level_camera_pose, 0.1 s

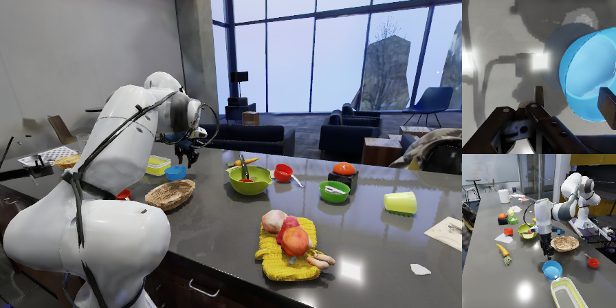R -264 418 1082, -25 96 12, -85 -27 45, 56. Camera 504, -2 33 95, 100 6 0
R434604521475596512415473545056

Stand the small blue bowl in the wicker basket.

R433610521476596512414473544042
